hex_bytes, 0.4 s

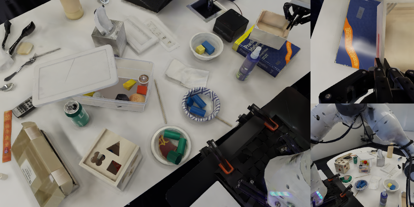R 554 661 695, -1 100 -6, -87 2 50, 5. Camera 830, 0 89 46, 100 0 0

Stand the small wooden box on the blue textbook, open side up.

78169CA5F7DD7FA806FF3
